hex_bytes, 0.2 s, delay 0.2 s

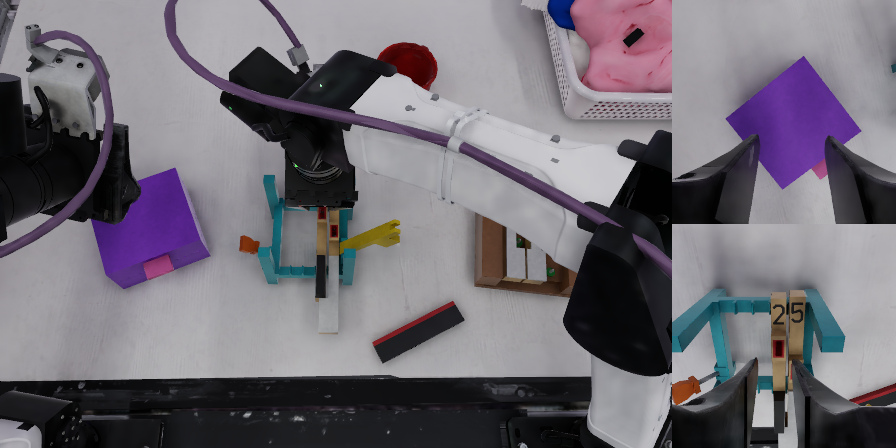R -15 590 291, 0 93 37, 100 1 -2, 25. L -251 530 280, 17 72 67, 97 0 -24, 50. Camera 699, 1 92 40, 100 -1 0

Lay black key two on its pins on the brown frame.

7EE800821800800800B4C80080080080080080070C
